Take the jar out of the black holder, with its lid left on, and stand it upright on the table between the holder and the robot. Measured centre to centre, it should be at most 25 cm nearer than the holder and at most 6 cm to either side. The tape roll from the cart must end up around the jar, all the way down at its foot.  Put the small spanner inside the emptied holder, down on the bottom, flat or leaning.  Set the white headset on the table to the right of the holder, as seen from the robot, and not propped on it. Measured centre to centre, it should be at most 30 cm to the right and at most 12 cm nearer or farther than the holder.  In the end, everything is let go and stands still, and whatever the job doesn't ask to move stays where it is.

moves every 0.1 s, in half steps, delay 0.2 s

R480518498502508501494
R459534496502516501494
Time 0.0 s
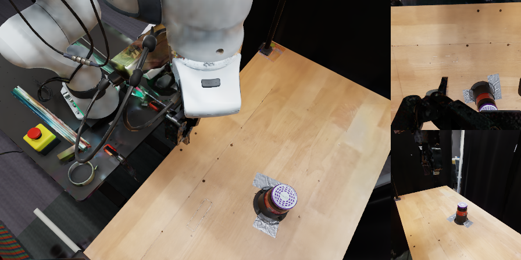C563 R504608309499600499564502577087e411524383

R423564492506530502485
R395584488506540500490
R367602490506548500482
R354612495505554497490
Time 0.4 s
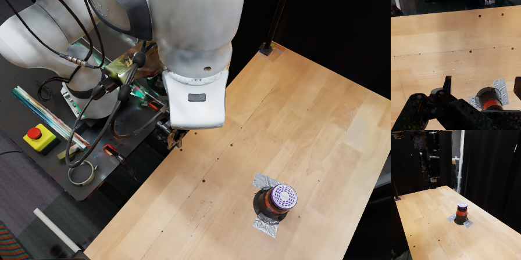C563 R498614309496600502570501571075e411524384

R347616503505556497483
R346616507505556497492
R347614511503554497487
R347612511502554499495
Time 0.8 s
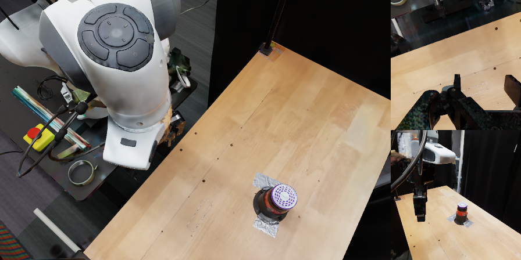C563 R477631306495600508586500551056e407525387

R346612513502552499491
R346612513502550501500
R346612513502550501494
R348612514501548502500
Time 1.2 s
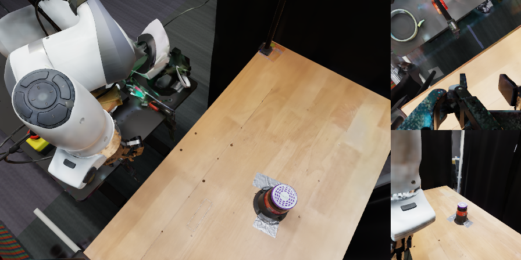C563 R453649307498599514597498526044e405525389

R356606514503544503500
R367600513503540503500
R395580509503530503500
R417564505503522503500
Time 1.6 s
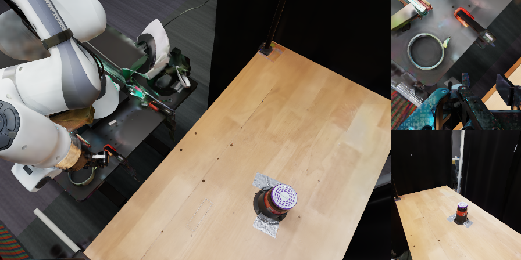C563 R431665310501599516600498501040e406525387

R450538500501512502500
R471522498
R485510495
R490504493
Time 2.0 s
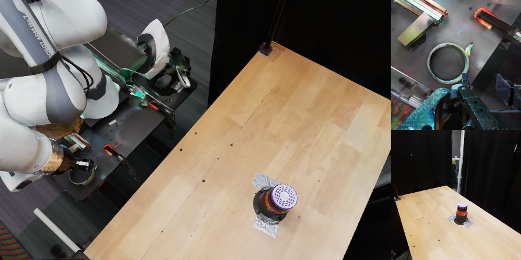C563 R419675312503598519599499488040e408524380

R490500493
R490500493
R491500495
R495502496
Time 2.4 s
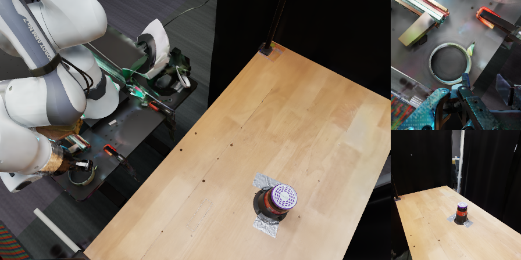C563 R419675312502598518599500488040e408524379

hold
hold
hold
hold
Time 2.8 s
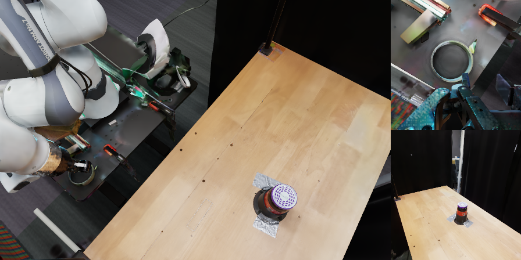C563 R418675311502598517599500489040e408524379

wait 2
R501518502499500504500
R501538504498502506500
R502566509497502510500
R504586514498504514500
R508594517500504515500
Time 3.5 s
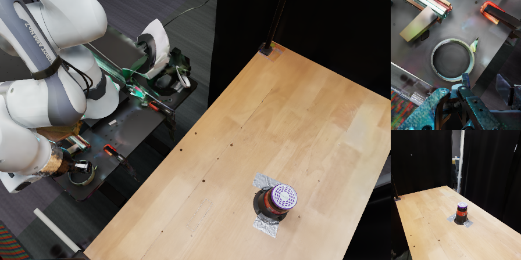C563 R417678311502599516599500489040e410524375

R509594517502504513500
R509584513503504511500
R507574510502506507500
R507562506503506505500
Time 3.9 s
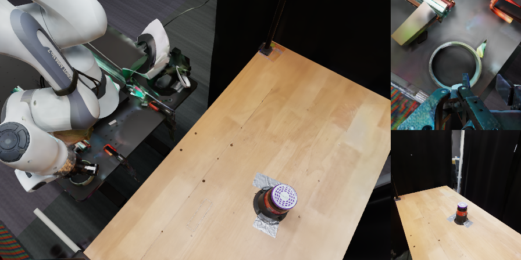C563 R417690313496599514599505489040e415526361

R506554502
R506536495
R504522493
R505510491500502500460
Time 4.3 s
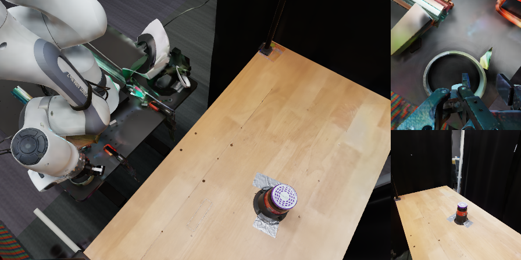C563 R417698315494599515599508488040e421530348

R505502491498502499460
R507500492499502498462
R506500493501502498472
R503500497500502500481
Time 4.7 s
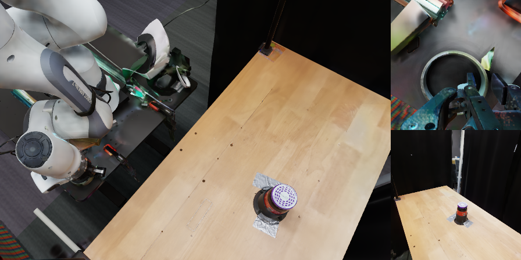C563 R417700315494599515599508487023e423531344

R502500499500502500491
R502476494502500501495
R501454488502500501495
R517422472502500501495
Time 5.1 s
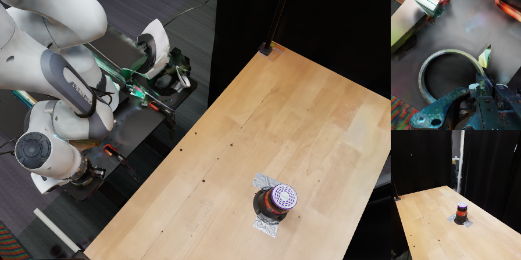C563 R418700314494599514599508487005e422531345

R537394461
R547396462
R546406470
R528438489
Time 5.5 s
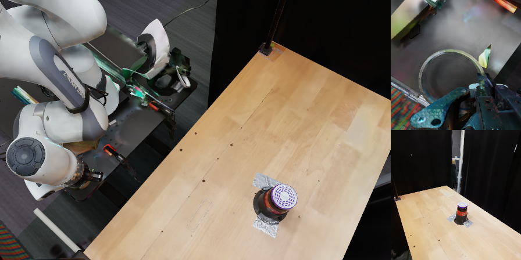C563 R419693309494599516599508488005e420528352

R514464502
R504482509
R500490513
R500492513
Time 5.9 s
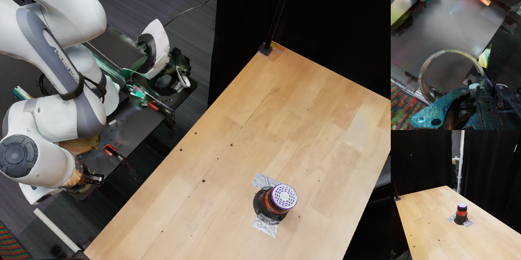C563 R424684305495599514599506487005e416525362

R500492513
R502492509
R500492506
R501494504
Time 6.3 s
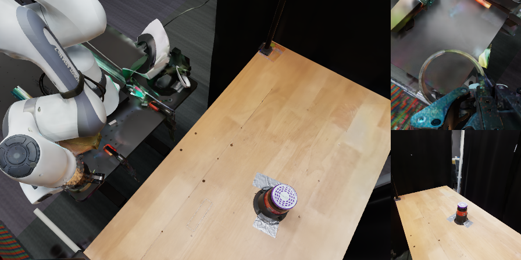C563 R424684306494599515599508487005e416525363

R501498504
R501500504
R501502504
hold
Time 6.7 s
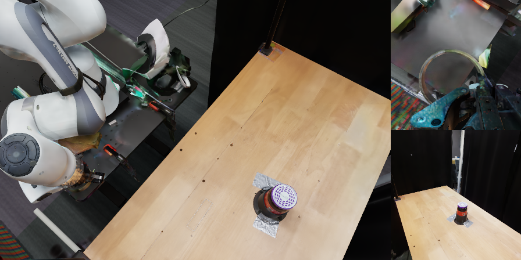C563 R424683306494599515599508487005e415525364

hold
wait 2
R525494501
R549488502
R598472508
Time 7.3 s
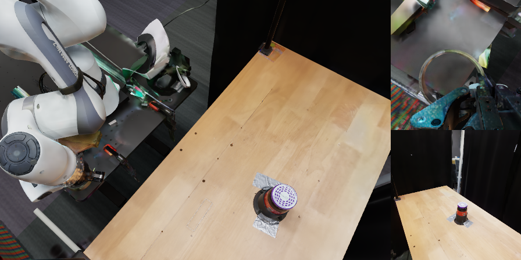C563 R424683306494599515599508487005e415525365

R636460513
R671454515501496498495
R688454512501494498495
R697466512502484499495
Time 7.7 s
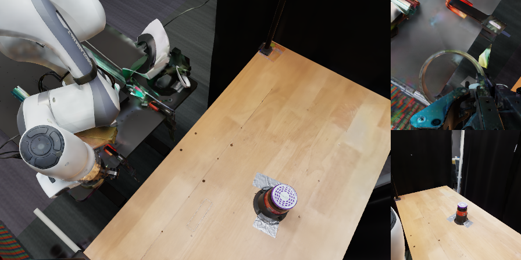C563 R437680308493599514599509488005e416524367

R699478511502478499495
R699496511504468501495
R701512511506462502495
R704526510508456502495
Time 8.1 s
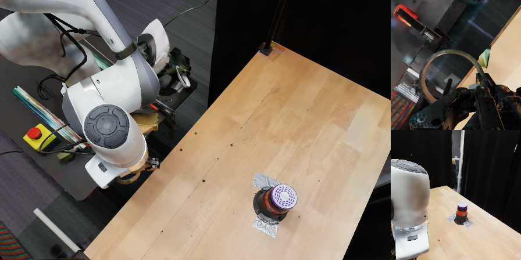C563 R466673311493599511600507498005e421524370

R706534508510454503495
R710540510509454505495
R710542508509452505495
R709546505509448505495
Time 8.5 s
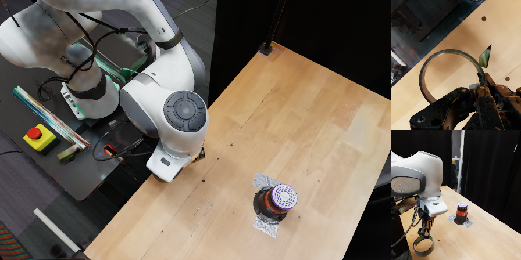C563 R494672313491599508598507520005e433527364

R705550504507448504495
R677576502507454504495
R648602500507462504495
R599618498507474504495
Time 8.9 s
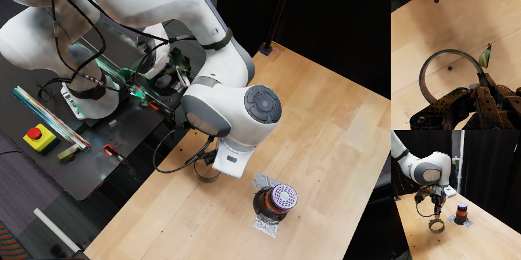C563 R523674316488599506590508543005e450535356

R564622496507484504495
R539604495508490502495
R529582494506492500495
R524554495505494497495
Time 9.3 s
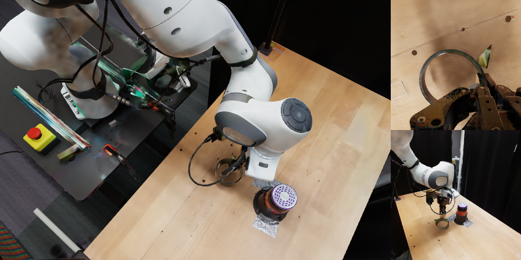C563 R536687317485599506584510553005e463545350

R523534494503494497495
R518522495503496497495
R516518496
R515518498
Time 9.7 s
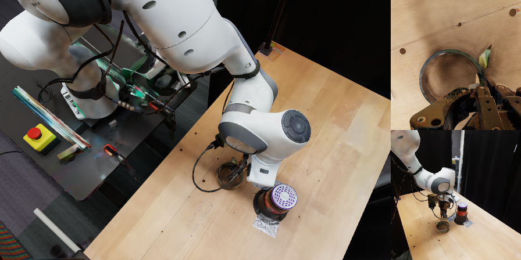C563 R537694316484599507584510554005e467549347

R513520498
R513520500
R510516501
R506510500
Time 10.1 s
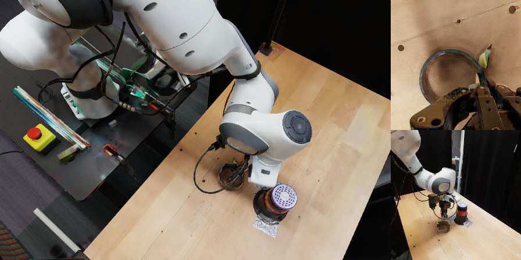C563 R538694316485599506583509555005e467550347

R504504501
R501504502
R501504502
R501504502
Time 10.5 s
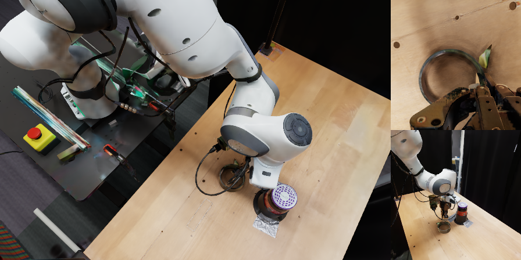C563 R539696315485599507583509555005e468551346

R501504502
R501504502
R501504502
R501504502
R501504502
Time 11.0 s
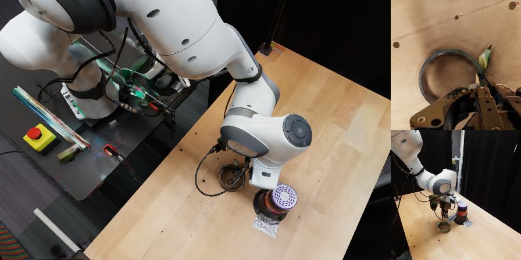C563 R539696315486599507583508555005e468551346

R501504502
R501504502500500500525
R501502502500500500525
R501502502500500500524
R499496502500500500515
R502466499498500499506
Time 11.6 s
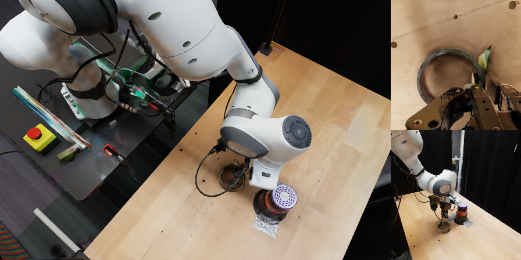C563 R539697316486599508583508556019e468552346

R504446499
R503406488500494500509
R499370481502486501509
R490336464506468502531
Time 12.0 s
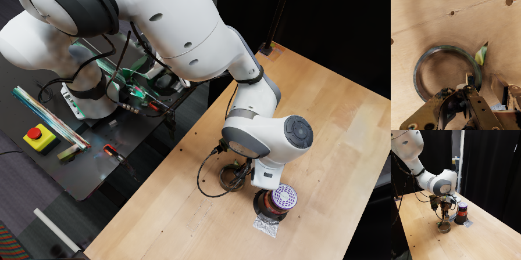C563 R541695315487599507583507556030e468551346

R481318451508454500523
R489316436509450498540
R499324431509448498532
R524356432507460498530
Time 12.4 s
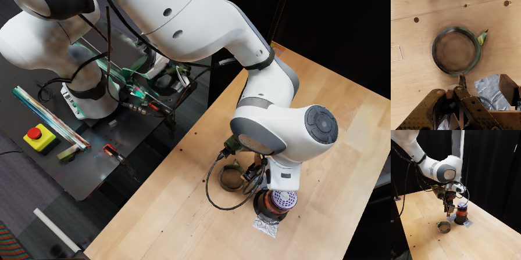C563 R543675309487599508572504569052e462546347

R546388436504470499521
R550428452502482501513
R548458464501490502500
R531484478501494502500
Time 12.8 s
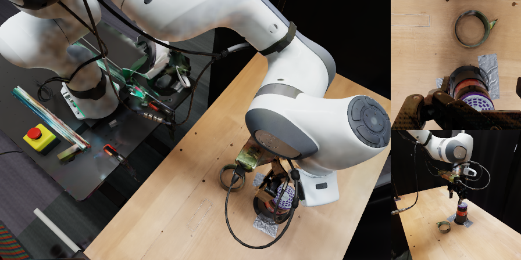C563 R547654297489599508557500583085e458543347

R516496488
R502496494
R494492498498500506500
R492486500498500506500
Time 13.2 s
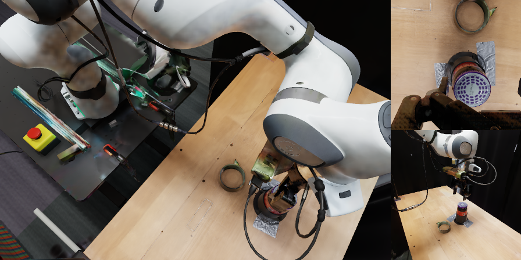C563 R553651294491599508553498584087e461546344

R492486500
R494490500
R494496500
R494498500
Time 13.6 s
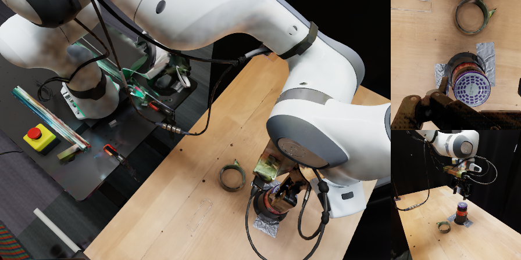C563 R553650294489599509553498585087e461547344

R496500501
R496500501
R496498501
R496498501
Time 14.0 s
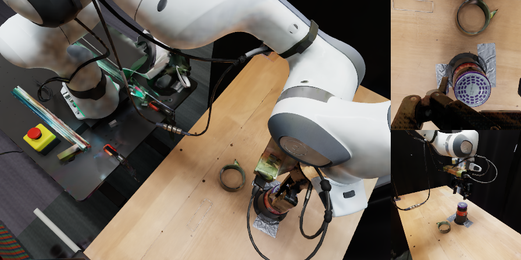C563 R553650294488599508553499585087e461547344

R496500501
R496498501
R496500501
R496500501
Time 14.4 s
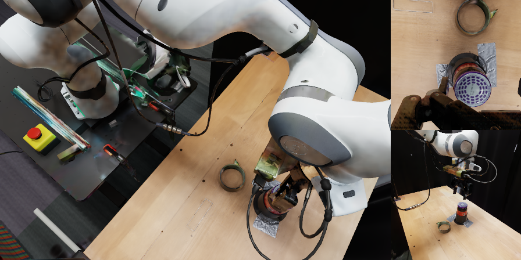C563 R553650294488599508553500584087e461547344

R496500501
R496500501
hold
hold
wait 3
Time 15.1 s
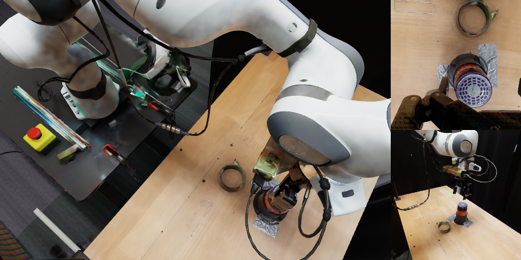C563 R552650294488599508554500584087e461546344

hold
R515516492497500495500
R526530483493500490500
R541554473489500482500
R551576467487500480500
R544588471491500483500
